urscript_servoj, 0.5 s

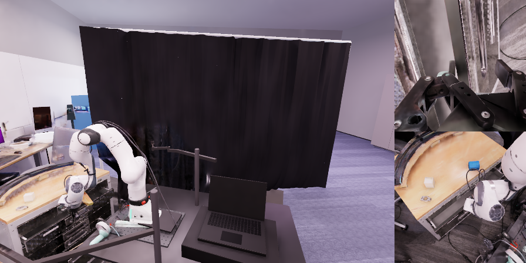R joints 18 30 -4 -133 -128 162 66, 479 120 -156, 50 -14 -86, -83 23 -52, 56. Camera -738 932 755, 31 -92 -24, -95 -32 0
servoj([0.3219, 0.5244, -0.0638, -2.3284, -2.2258, 2.8347, 1.1547])
rq_move(84)

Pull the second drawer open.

servoj([0.3284, 0.4660, 0.0320, -2.5166, -2.2918, 2.7244, 1.3130])
rq_move(86)
